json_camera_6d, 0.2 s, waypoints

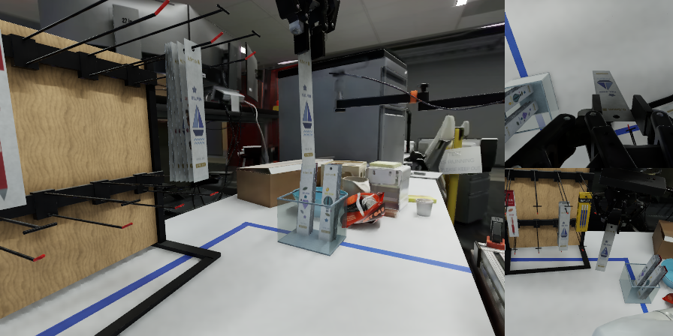R 85 -178 375, 5 100 6, -75 8 -66, 33. Camera 267, -2 -99 -13
{"arm": {"position": [0.085, -0.178, 0.375], "rotation": [0.664, 0.012, -0.747, -0.746, 0.082, -0.661], "gripper": 0.033}}

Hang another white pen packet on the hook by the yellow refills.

{"arm": {"position": [0.062, -0.179, 0.348], "rotation": [0.826, 0.037, -0.562, -0.562, 0.124, -0.818], "gripper": 0.000}}
